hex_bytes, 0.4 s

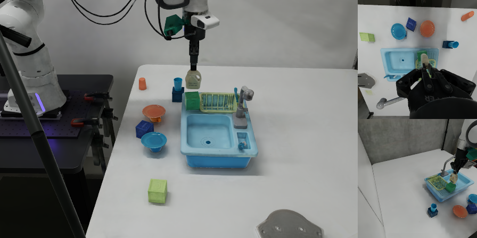R 54 564 1098, -1 100 2, 4 -2 100, 15. Camera 846, 0 59 81, 100 0 0

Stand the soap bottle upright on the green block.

8007FC80E7F58087F8FFE
